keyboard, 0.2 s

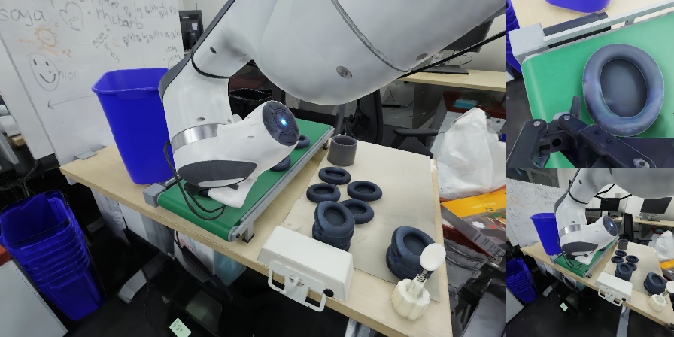R -104 369 518, -43 70 57, 81 1 59, 89. Camera 465, 0 53 85, 100 0 0

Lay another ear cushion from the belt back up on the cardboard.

> r1
